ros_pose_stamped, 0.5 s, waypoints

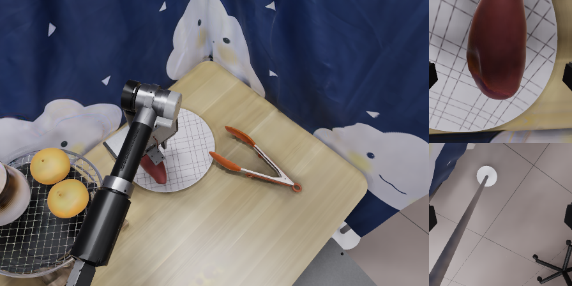R 380 -429 256, -6 -2 -100, 65 -76 -2, 82. L 620 129 84, 11 0 -99, -5 100 0, 82. Camera 235 231 868, 36 -28 -89, -62 -79 0
right_pose: {position: {x: 0.3797, y: -0.4294, z: 0.2564}, orientation: {x: -0.937, y: -0.349, z: 0.032, w: 0.001}}
right_gripper: {position: 0.0819}
left_pose: {position: {x: 0.6204, y: 0.1290, z: 0.0836}, orientation: {x: -0.026, y: 0.998, z: 0.000, w: 0.054}}
left_gripper: {position: 0.0817}

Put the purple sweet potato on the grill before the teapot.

right_pose: {position: {x: 0.3798, y: -0.4296, z: 0.2565}, orientation: {x: -0.937, y: -0.348, z: 0.032, w: 0.001}}
left_pose: {position: {x: 0.6242, y: 0.1246, z: 0.0391}, orientation: {x: -0.011, y: 0.999, z: -0.002, w: 0.053}}
left_gripper: {position: 0.0762}
